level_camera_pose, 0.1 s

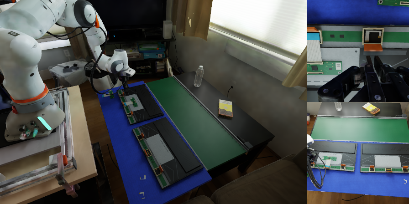R -220 790 1038, 0 100 -1, -38 1 93, 12. Camera 856, 0 66 75, 100 0 0
R445698509500600499462501593012

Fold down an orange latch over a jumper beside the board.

R445698510500600500461500592000
